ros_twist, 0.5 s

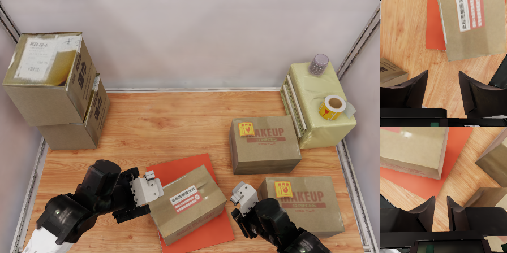R 197 -142 140, 55 51 -66, 68 -73 1, 26. L 227 151 241, 41 -50 -76, -90 -33 -27, 62. Camera -6 -5 1027, 49 1 -87, 0 -100 -1

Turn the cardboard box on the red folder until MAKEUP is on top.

right_twist: {linear: {x: 0.091, y: -0.030, z: 0.041}, angular: {x: 0.08, y: 0.19, z: 0.19}}
right_gripper: {position: 0.003}
left_twist: {linear: {x: -0.086, y: 0.000, z: -0.090}, angular: {x: 0.14, y: -0.46, z: 0.25}}
left_gripper: {position: 0.083}
